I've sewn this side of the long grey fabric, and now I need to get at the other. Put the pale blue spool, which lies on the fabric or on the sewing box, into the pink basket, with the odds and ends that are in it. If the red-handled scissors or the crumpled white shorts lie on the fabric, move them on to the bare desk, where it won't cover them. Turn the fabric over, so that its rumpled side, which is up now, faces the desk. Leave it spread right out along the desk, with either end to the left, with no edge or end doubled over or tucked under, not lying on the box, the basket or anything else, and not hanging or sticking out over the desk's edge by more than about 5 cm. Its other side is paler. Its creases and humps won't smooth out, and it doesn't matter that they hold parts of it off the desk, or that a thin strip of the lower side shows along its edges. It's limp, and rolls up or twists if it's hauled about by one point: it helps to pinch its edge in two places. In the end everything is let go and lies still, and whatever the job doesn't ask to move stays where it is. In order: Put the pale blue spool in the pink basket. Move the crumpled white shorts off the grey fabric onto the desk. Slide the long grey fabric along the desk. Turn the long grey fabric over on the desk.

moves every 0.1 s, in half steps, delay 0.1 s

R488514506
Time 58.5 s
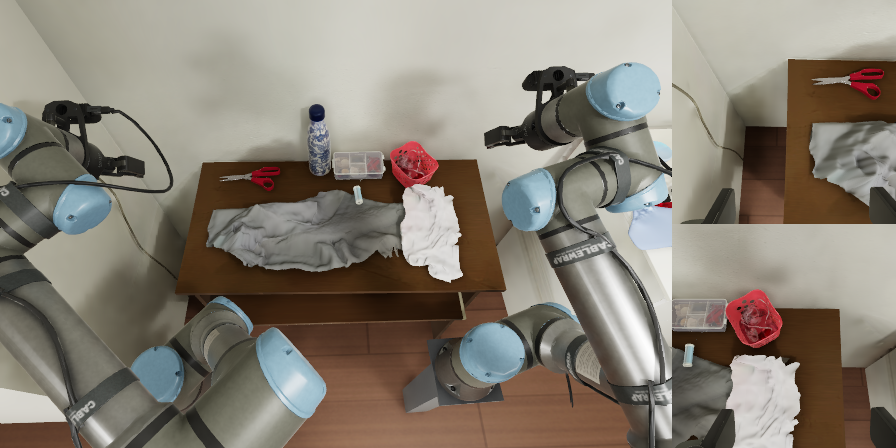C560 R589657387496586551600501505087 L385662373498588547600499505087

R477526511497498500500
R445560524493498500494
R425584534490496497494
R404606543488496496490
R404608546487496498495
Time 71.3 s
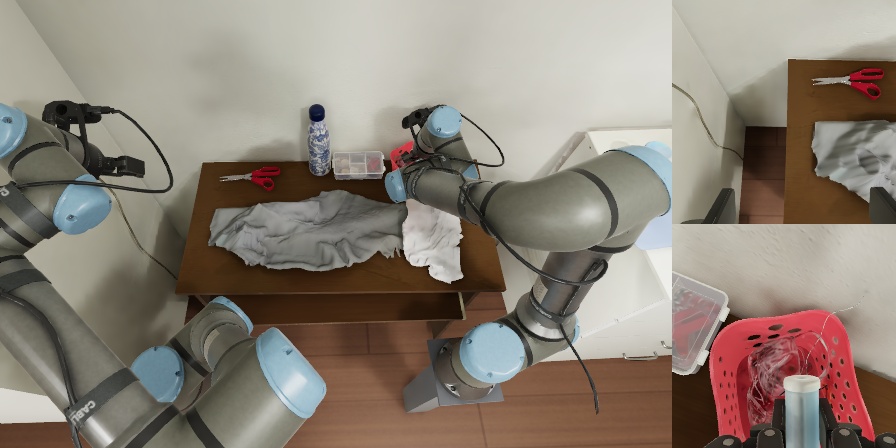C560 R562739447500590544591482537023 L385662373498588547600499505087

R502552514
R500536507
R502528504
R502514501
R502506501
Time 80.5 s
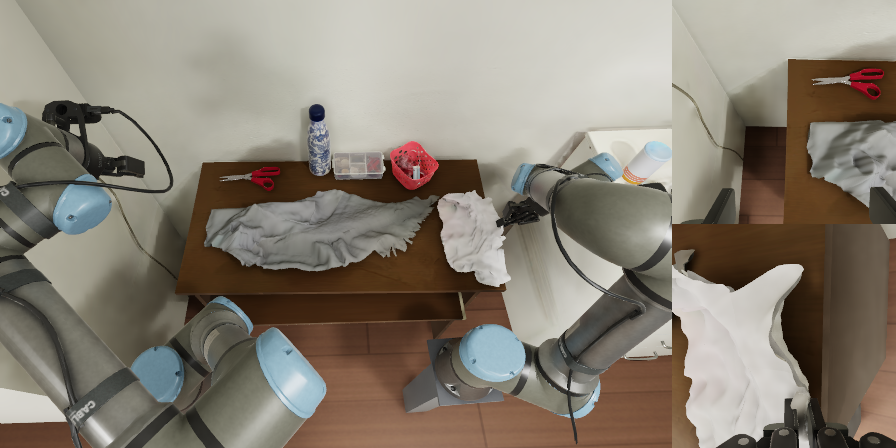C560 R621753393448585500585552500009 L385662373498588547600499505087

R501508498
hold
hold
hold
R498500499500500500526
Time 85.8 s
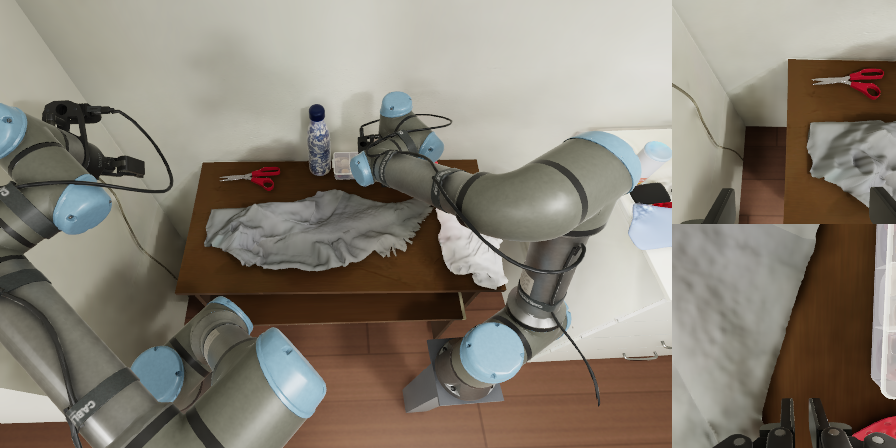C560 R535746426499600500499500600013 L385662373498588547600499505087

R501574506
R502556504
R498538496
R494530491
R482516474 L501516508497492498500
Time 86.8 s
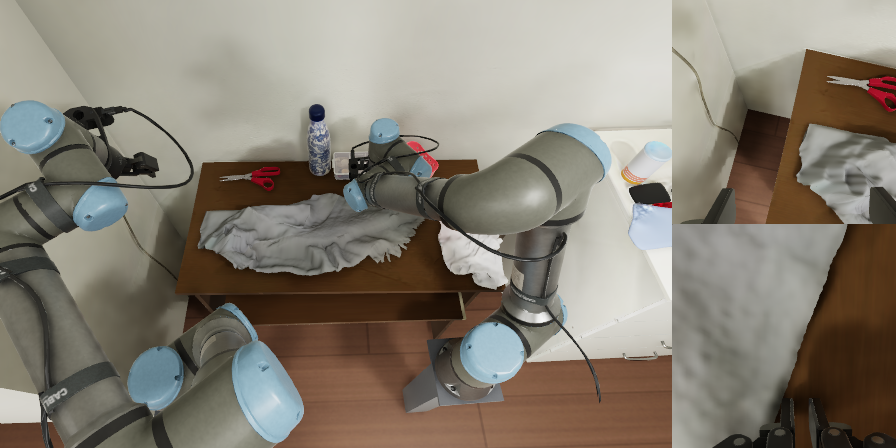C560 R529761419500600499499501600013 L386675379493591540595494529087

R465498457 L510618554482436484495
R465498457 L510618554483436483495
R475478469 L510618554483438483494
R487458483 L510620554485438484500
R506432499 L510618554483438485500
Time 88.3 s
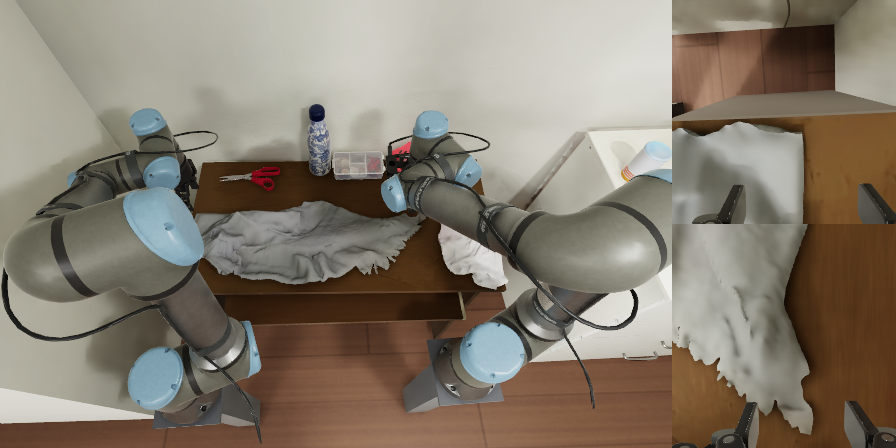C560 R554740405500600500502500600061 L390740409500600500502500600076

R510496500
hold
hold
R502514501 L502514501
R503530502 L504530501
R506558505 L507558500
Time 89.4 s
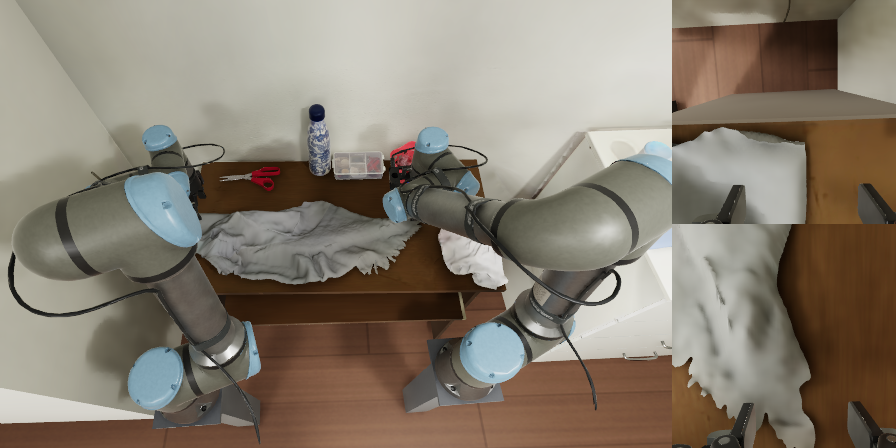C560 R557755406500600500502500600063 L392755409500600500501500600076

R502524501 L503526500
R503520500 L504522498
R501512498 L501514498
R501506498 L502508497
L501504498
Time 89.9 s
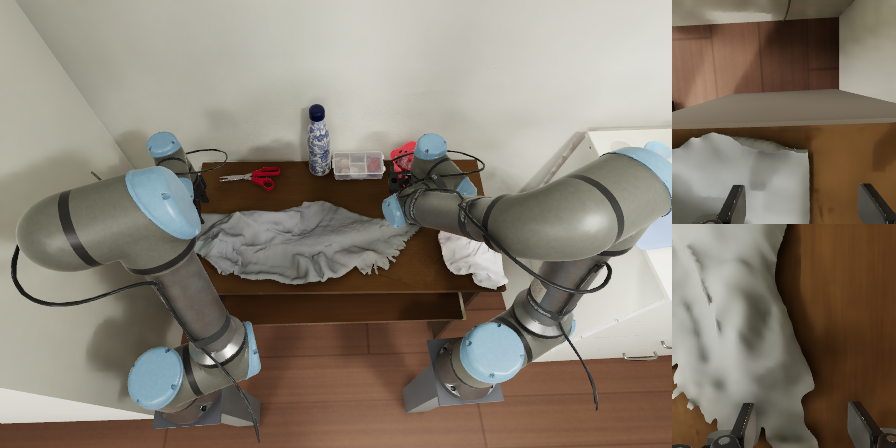C560 R557760406500600500502500600063 L392760409500600500501500600076

hold
hold
R500502500 L501504498
R500504500 L501506498
R500504500 L501504498
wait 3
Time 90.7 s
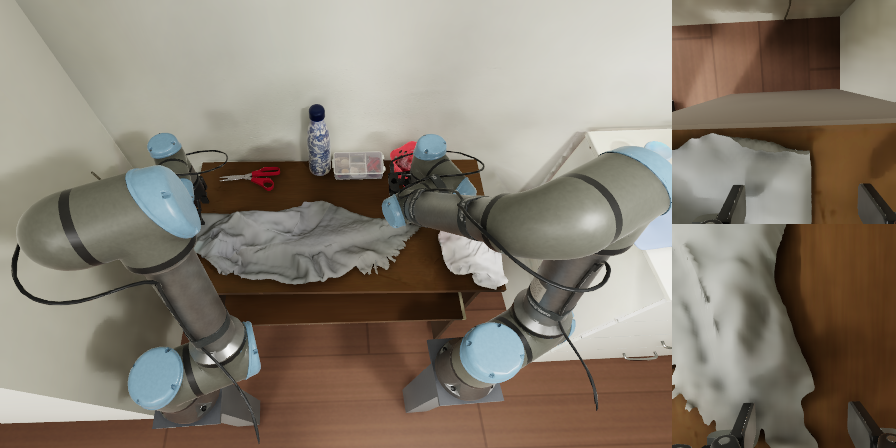C560 R557760406500600500502500600063 L392761409500600500501500600076

R500500500500498500460 L500500500500500500460
R500500500500498500460 L500500500500500500460
R500500500500498500460 L500500500500500500460
R500500500500500500460 L500500500500500500460
R502498494498500499466 L500500500500500500460
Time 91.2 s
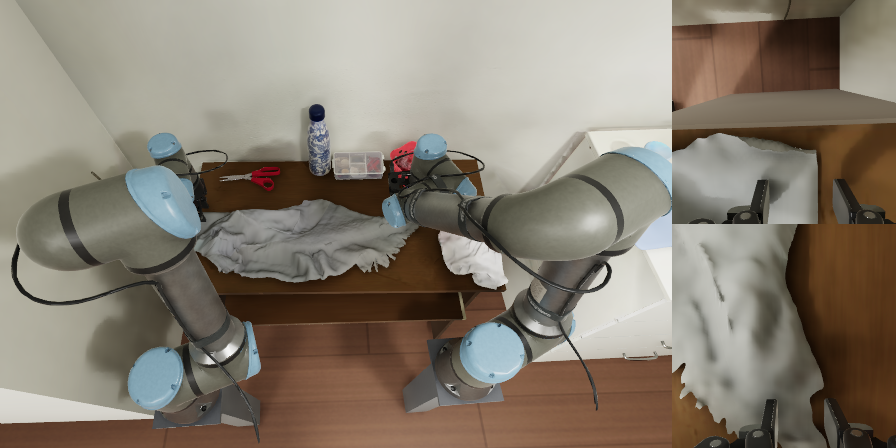C560 R557760406500600500501500600028 L392760409500600500501500600040

R500500497500500500476 L500498497500500500466
R500500500500500500481 L500500500500500500480
R500500500500500500490 L500500500500500500490
R500500500500500500490 L498502506502500501490
R501496498500500500490 L499500504502500501490
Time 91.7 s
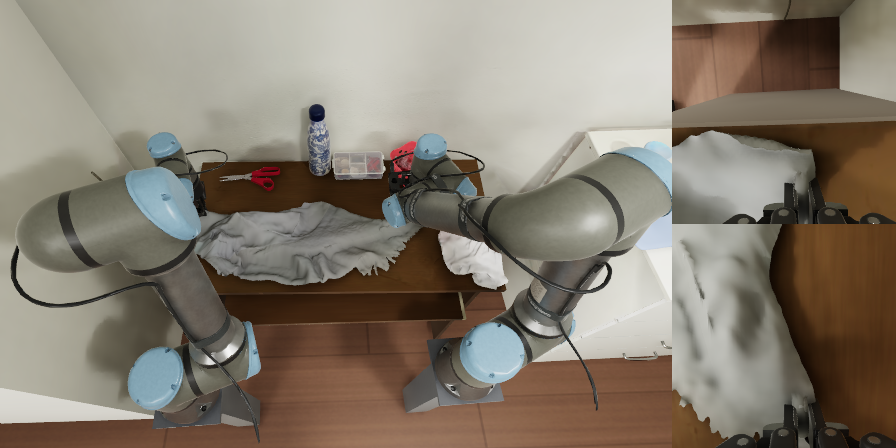C560 R557760406500600500501500600010 L393760409500600500501500600010

hold
hold
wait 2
R497478500507500500490 L498484499506500499490
R496460499513500499490 L500468497510500500490
R491428496523500499490 L499438494520500500490
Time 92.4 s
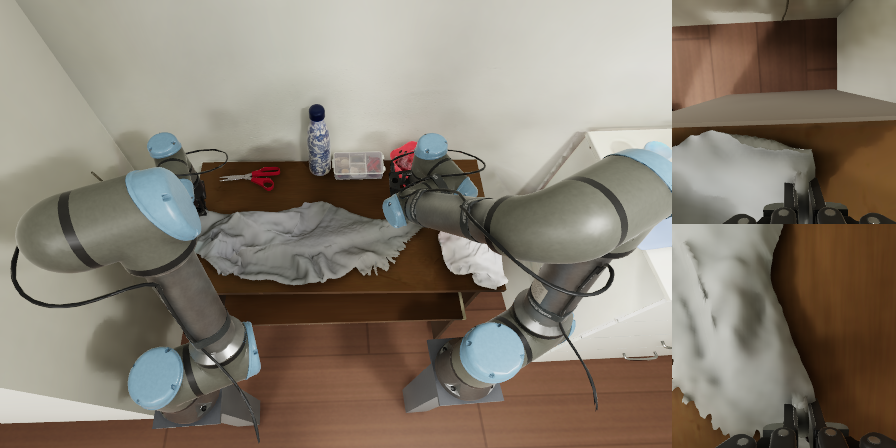C560 R557757406500600503501497600010 L393758409500600502501498600010

R488410496529500501490 L500420493526498499490
R485390494534498501490 L498402489530498500490
R486386495534498501490 L498398489530498500490
R487382491534498501490 L495394486530500500490
R489380492533500502490 L494392488531500498490
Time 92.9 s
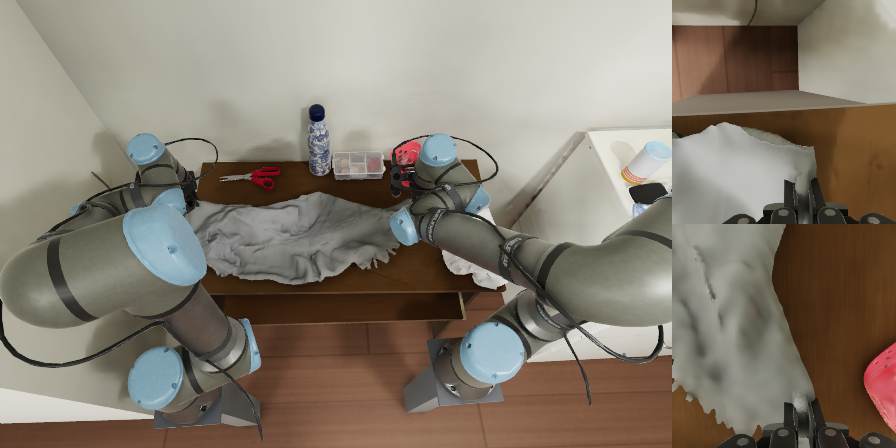C560 R555736405500597526500474597010 L392739407500598522500478598010

R489384492532500501490 L492392487530500500490
R491390496532500501490 L492392487532498501490
R494406501526500499490 L494402491527498500490
R496416505520500500490 L495410494524498501490
R498426509516500499490 L497424500517500500490
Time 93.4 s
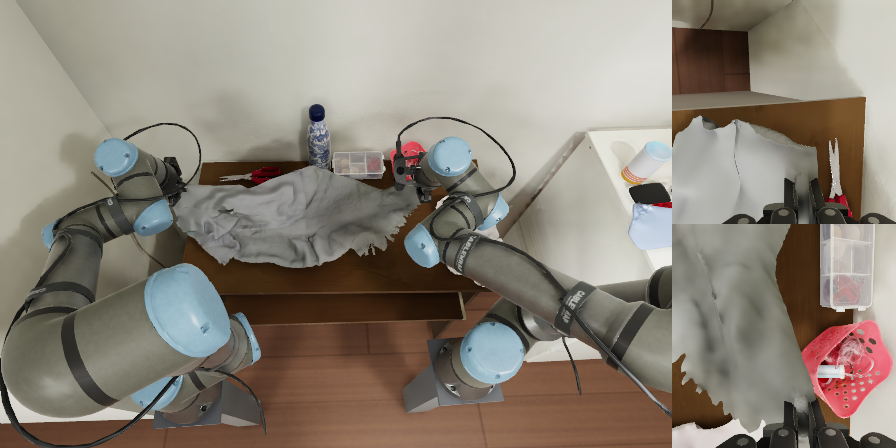C560 R553711404500588548500452588010 L391716404500590544499456590010

R499428512517500500490 L496430505517500500490
R501430513517500500490 L498438509516500499490
R501430513517500500490 L498436509516500499490
R498440509514500501490 L497436510514500501490
R498452509512500501490 L498436509514500501490
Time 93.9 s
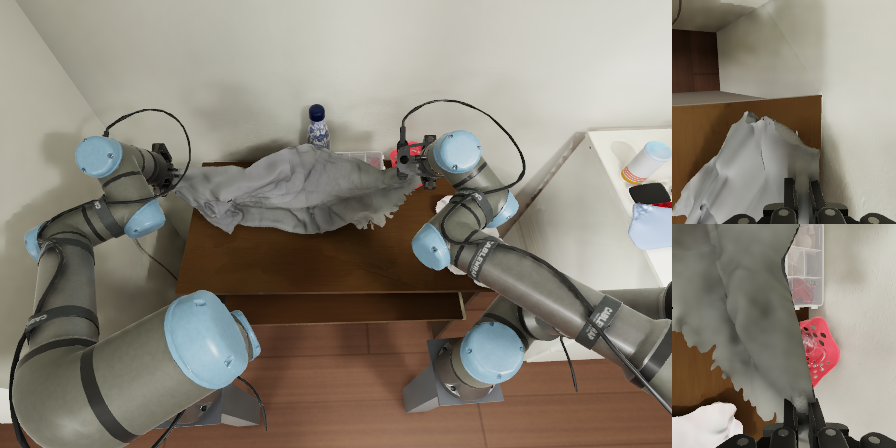C560 R553696406500581559499441581010 L391701405500583555499445583010

R499474504506500502490 L497448508512500501490
R499488502 L498458506510500500490
L499478504506500499490
L500490503
L499496502
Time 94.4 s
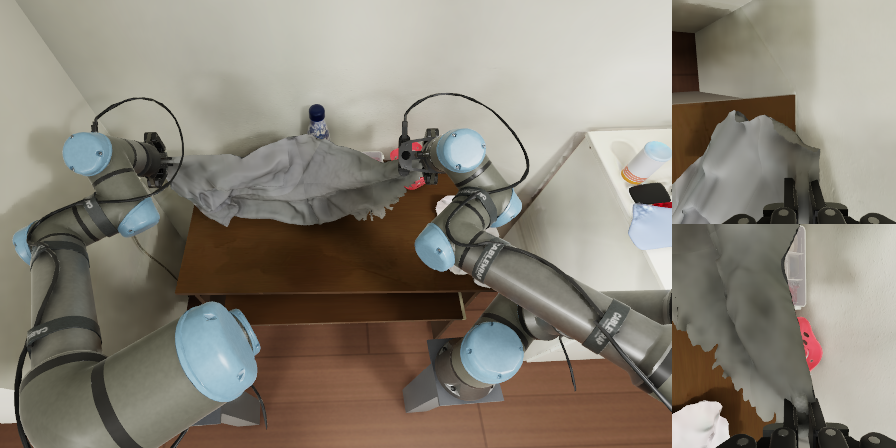C560 R553691407499579562500438579010 L391692406500579561499439579010

hold
hold
hold
hold
hold
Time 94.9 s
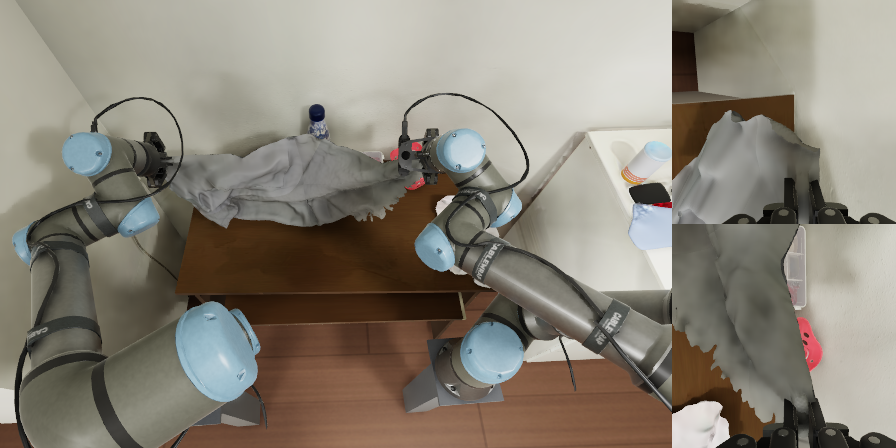C560 R553691407499579562500438579010 L391692406500579561499439579010

hold
hold
hold
hold
hold
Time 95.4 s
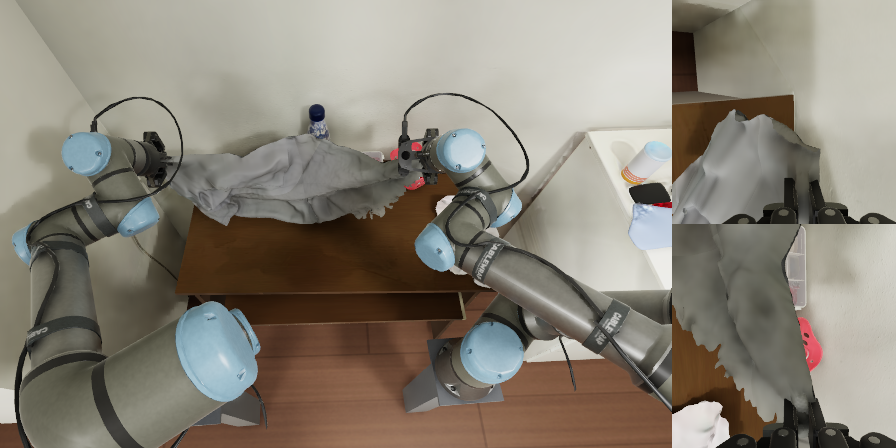C560 R553691407499579562500438579010 L391692406500579561499439579010

hold
hold
hold
hold
hold
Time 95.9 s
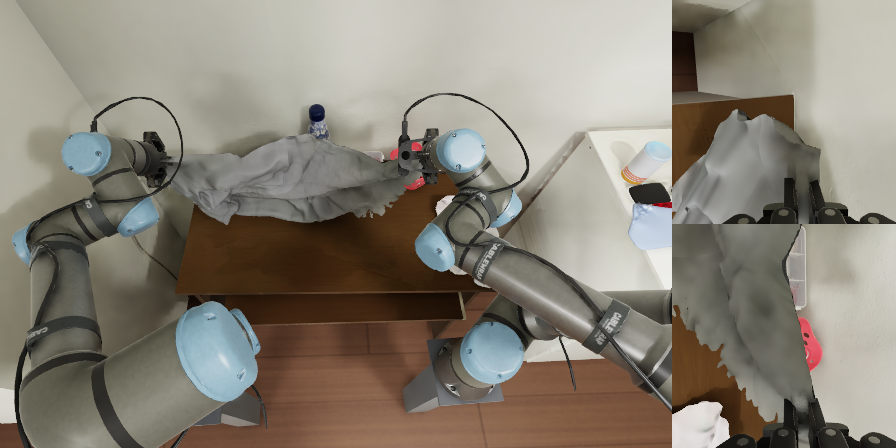C560 R553691407499579562500438579010 L391692406500579561499439579010

hold
hold
hold
hold
hold
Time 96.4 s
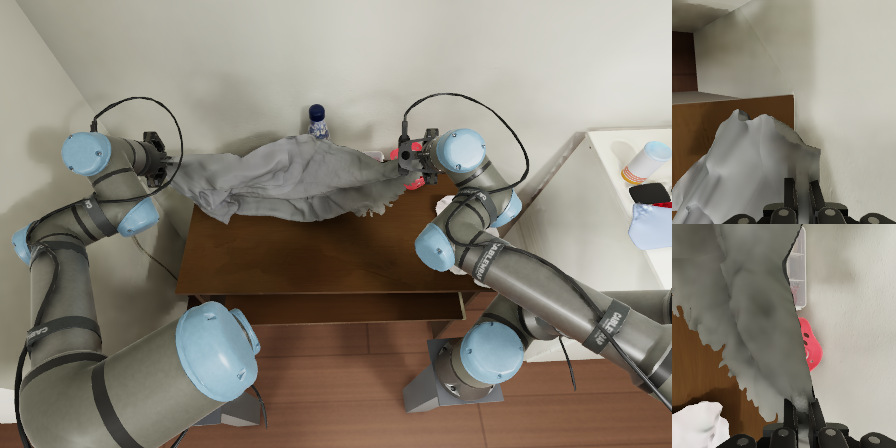C560 R553691407499579562500438579010 L391692406500579561499439579010

hold
hold
hold
hold
hold
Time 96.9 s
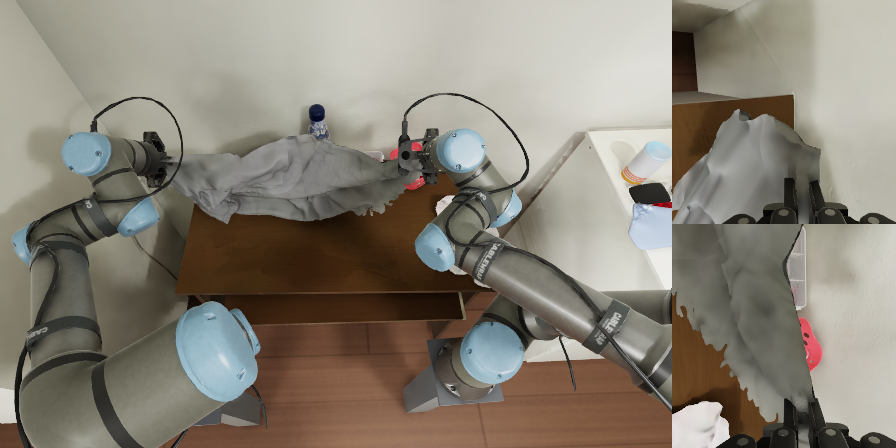C560 R553691407499579562500438579010 L391692406500579561499439579010

hold
hold
hold
hold
hold
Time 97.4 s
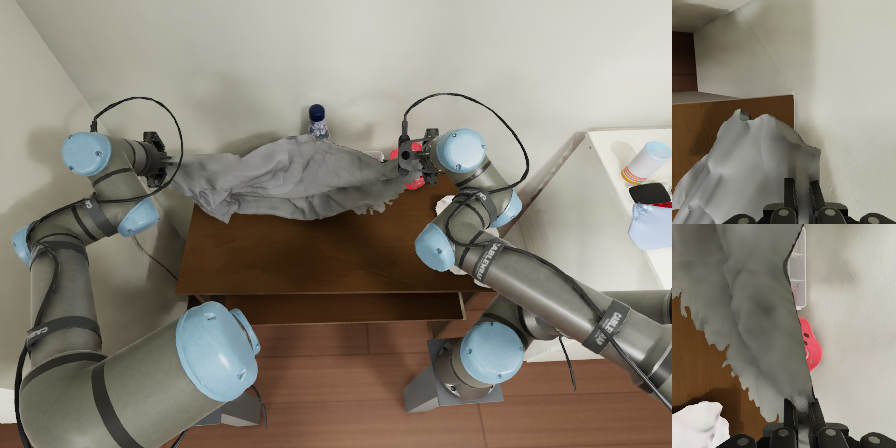C560 R553691407499579562500438579010 L391692406500579561499439579010

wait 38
R501498516516500499490 L499498514517500500490
R499494532532500501490 L500494530532500501490
R500496550543500499490 L502496548544500500490
R500498557544500500490 L500496557543500499490
R501512546538500498490 L501512546537500500490
R501524528531500498490 L500522530530500500490
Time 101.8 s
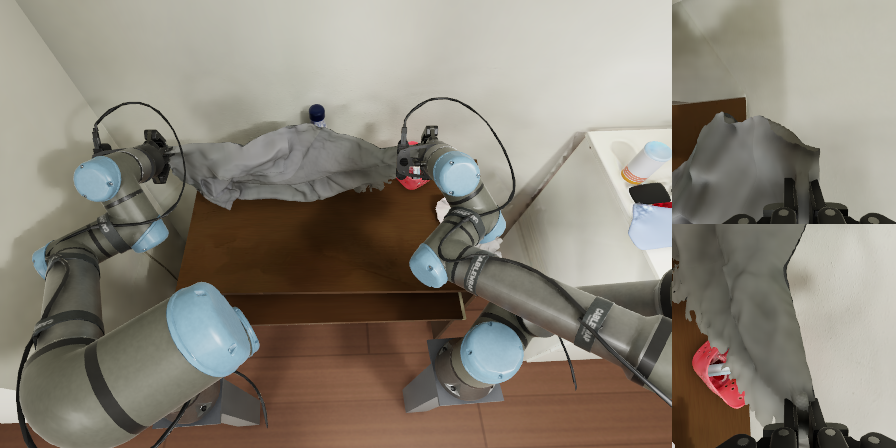C560 R553690416499560580500420560010 L390690415499560580499420560010

R503550480516500499490 L501550481517500500490
R502568444506500499490 L499566444508500499490
R503580405493500500490 L500580406493500500490
R503580398484500498490 L500578396483502500490
R504572394476500499490 L501570394476502499490
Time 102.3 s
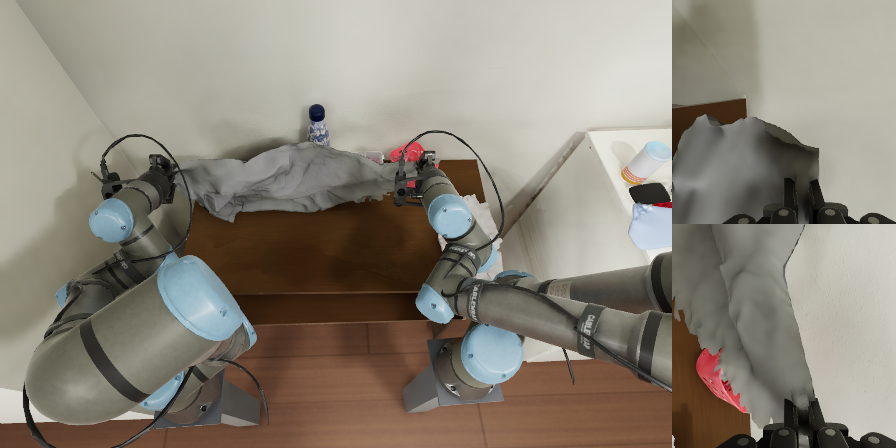C560 R553702407499553584499415553010 L390703406499554584499416554010

R504564401473500500490 L501562401476500499490
R502548420477500501490 L501546421477500501490
R501540438482500501490 L502540437480500500490
R501522468490500500490 L502522467488500499490
R501510486 L502510487
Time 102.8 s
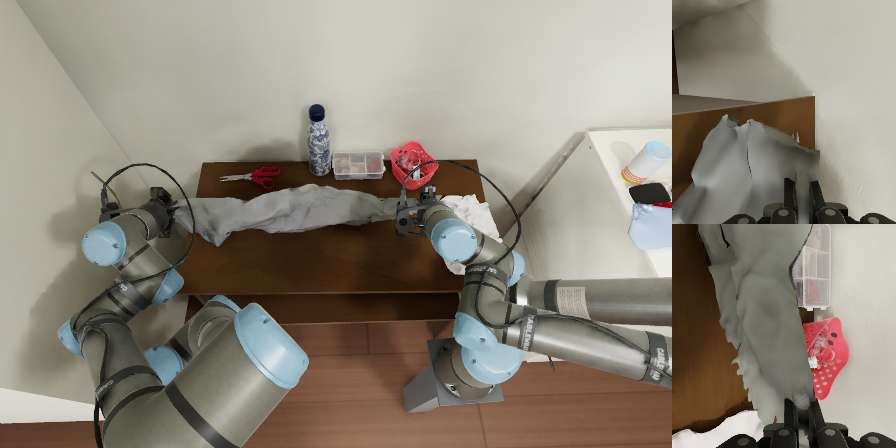C560 R553714388499567574500426567009 L390714388499568574500426568010

hold
hold
hold
hold
hold
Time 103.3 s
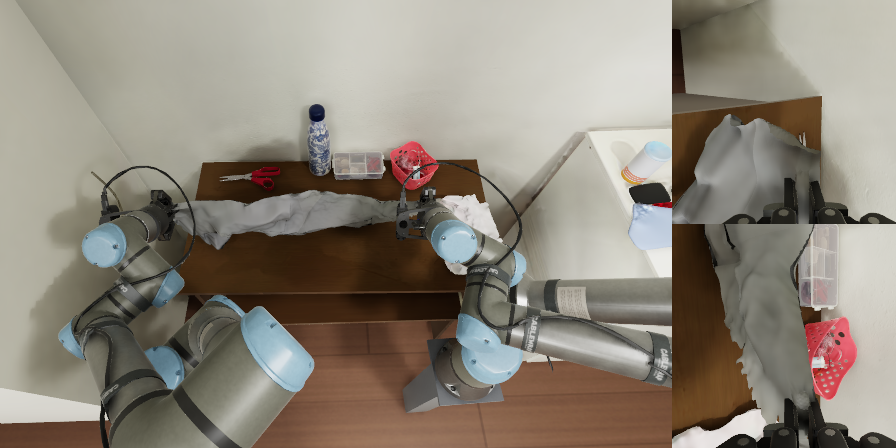C560 R553715387499568573499427568009 L390715387499568573499427568010

hold
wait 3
R499510487494500501490 L499510487494500501490
R500520473488500499490 L500518473490500500490
R502540447477500501490 L499536444479500502490
R503552432470500500490 L499548427473500500490
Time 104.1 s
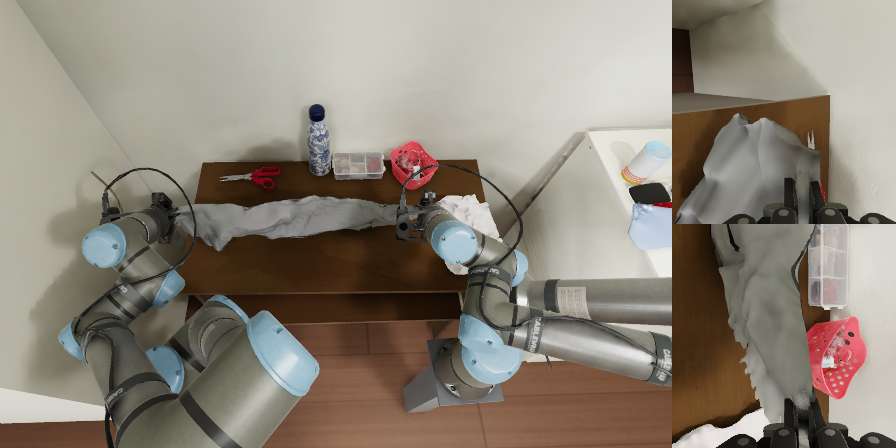C560 R554717384499571570499430571009 L390717384500571570499430571010

R502566427467500501490 L498554419467500501490
R499570430468500499490 L499552424468500499490
R500572436473500500490 L500546433473500500490
R501572441477500501490 L499544440477500501490
R501568451483500500490 L499538447483500500490
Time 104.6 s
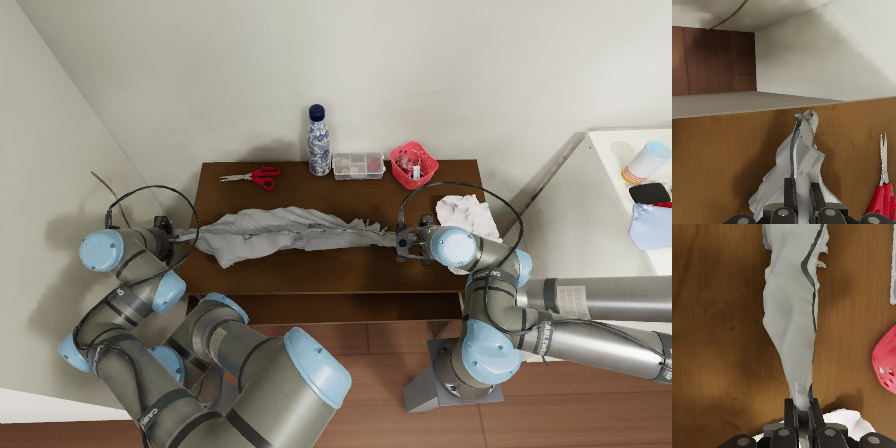C560 R554731369499586552500448586009 L390728367500585552499448585010

R500566456486500499490 L500536453483500500490
R501562458486500499490 L500532456486500499490
R502562460486500499490 L502534457486500499490
R501550468490500500490 L502528464490500500490
R501538476493500500490 L501524471491500498490
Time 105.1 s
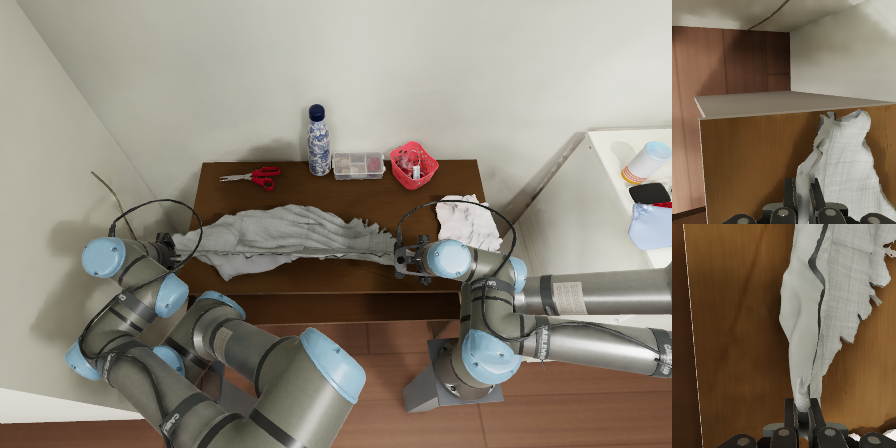C560 R554745360499591542500458591009 L390735357500591542499458591010

R502520487 L500514483
R502510494 L500508490
R501504498 L501504496
R501504498 L501502498
R503504500
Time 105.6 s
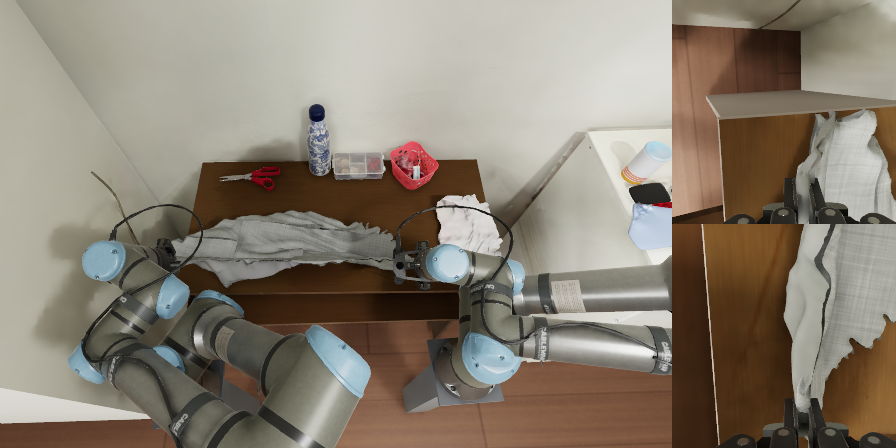C560 R553748357499592540500460592010 L390737354500592539499461592010

R504504498
hold
hold
hold
hold
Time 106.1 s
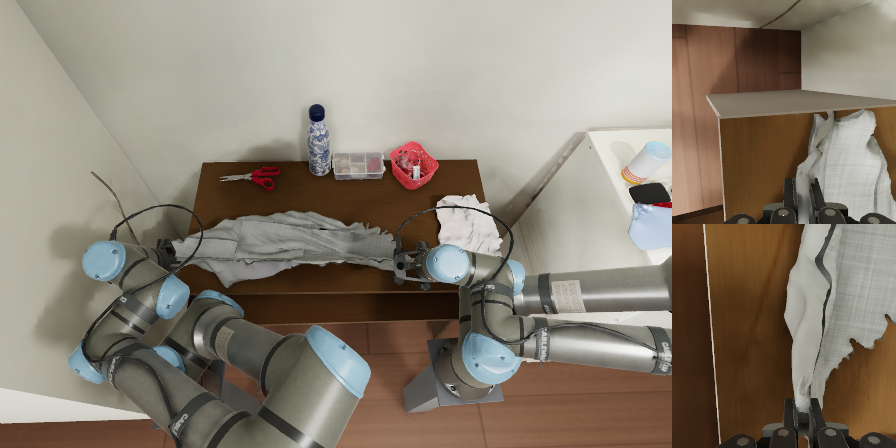C560 R554749357499592540500460592010 L390738354500592539499461592010

hold
hold
R500500500498500499526 L500500500500500500526
R500500500500500500526 L500500500500500500526
R499500502500500500526 L500500500502500501526
R496496502502500501517 L500500500502500501516
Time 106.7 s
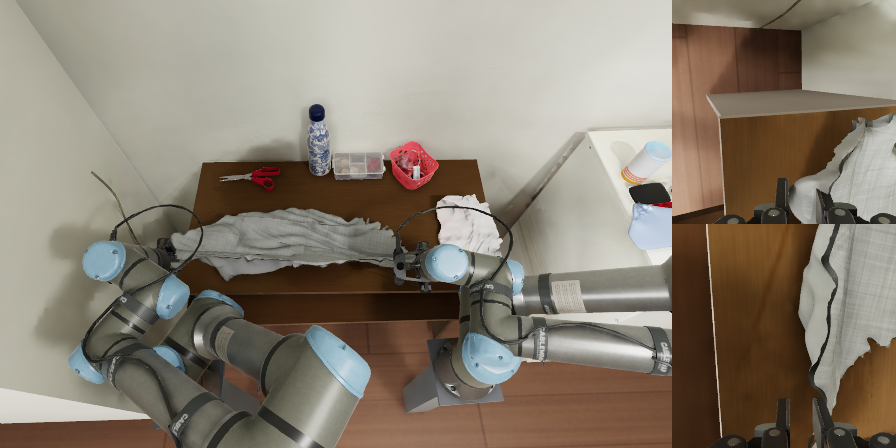C560 R554749357500592539499461592025 L390738354500592539499461592025

hold
hold
hold
hold
hold
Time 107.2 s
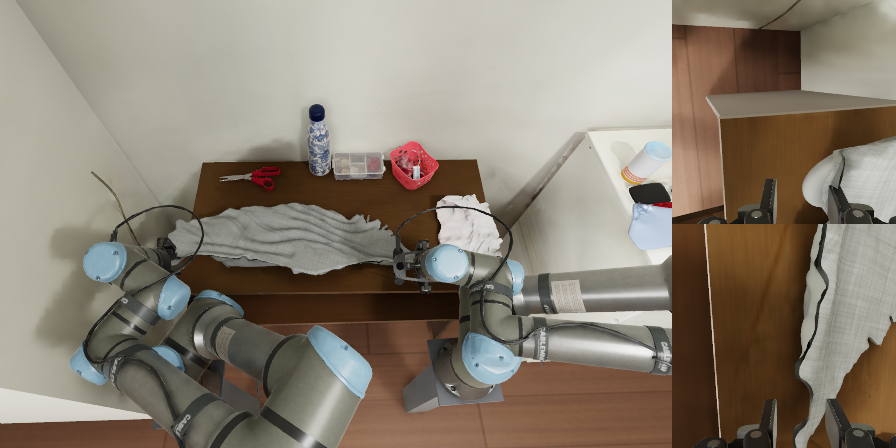C560 R554749357500592539499461592036 L391738354500592539499461592036

hold
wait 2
R500484497494500501500 L500486497492500501500
R501468496490500500500 L500472497484500501500
R505442494480500500500 L499446494473500500500
R510428493474500498500 L499432492466500499500
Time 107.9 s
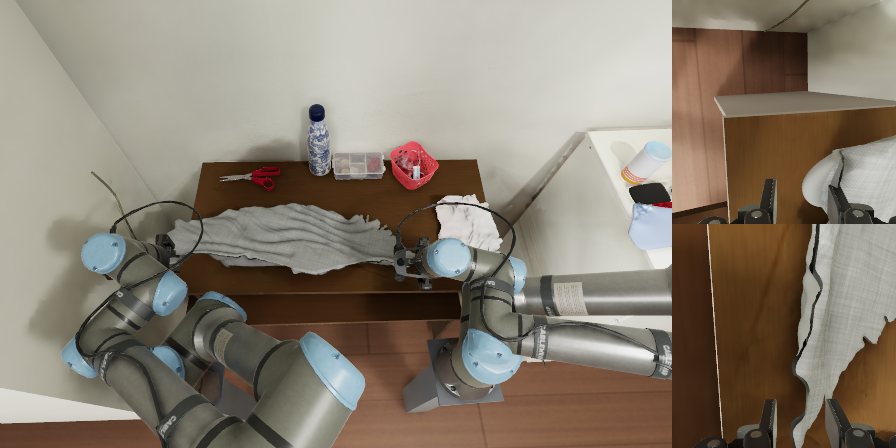C560 R554745357499593536500464593036 L390734354500594534499466594036

R533416499468500499500 L489418504461500499500
R554414505470500497500 L480418520461500499500
R581414512471500499500 L472426534468500499500
R591412515471500499500 L472436539473500500500
R588424515474500501500 L479458529482500501500
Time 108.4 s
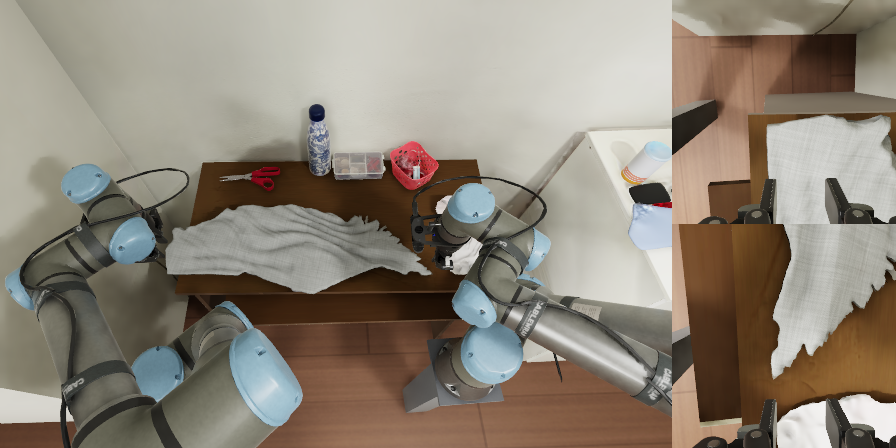C560 R564726358500599514499486599036 L387717357500600507499493600036

R575436513477500501500 L485472521487500501500
R548460508486500499500 L495490506
R532474507491500498500 L498496503
R513490502
R507496500
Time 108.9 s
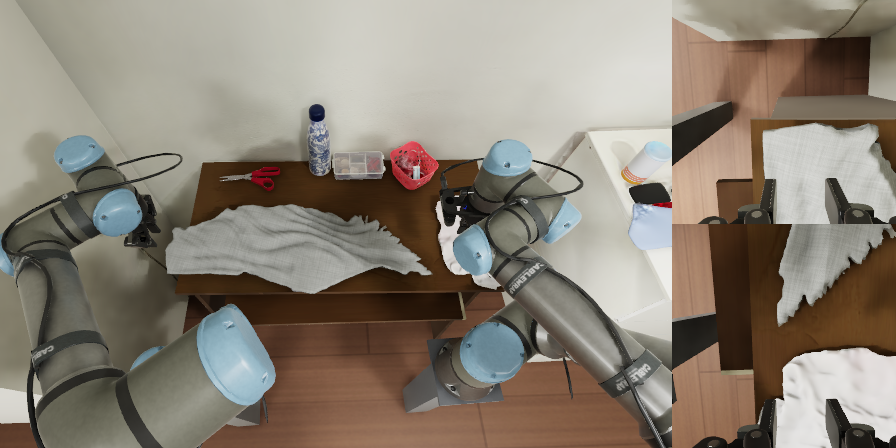C560 R577714360500600501499499600036 L384712361500600500499500600036

hold
hold
hold
hold
hold
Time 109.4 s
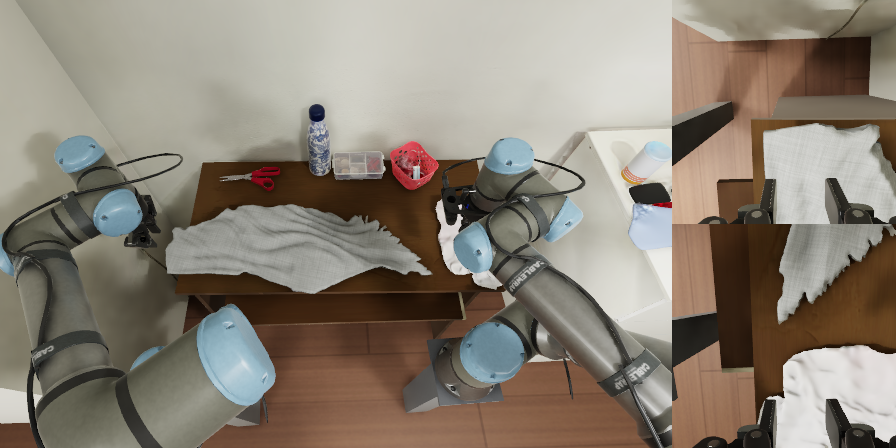C560 R577714360500600501499499600036 L384712361500600500499500600036

hold
hold
hold
hold
hold
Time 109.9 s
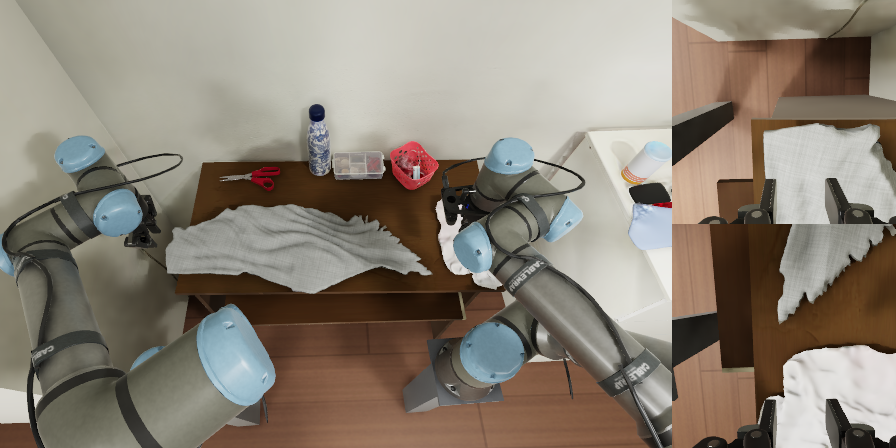C560 R577714360500600501499499600036 L384712361500600500499500600036

hold
hold
hold
hold
hold
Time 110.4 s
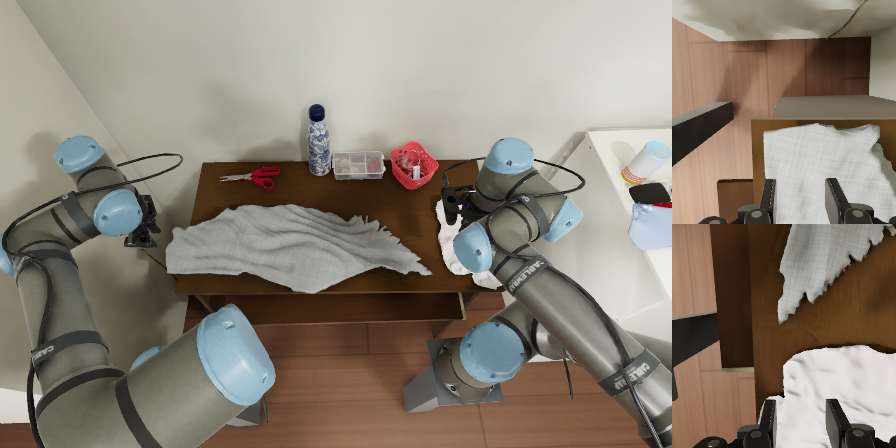C560 R577714360500600501499499600036 L384712361500600500499500600036

done
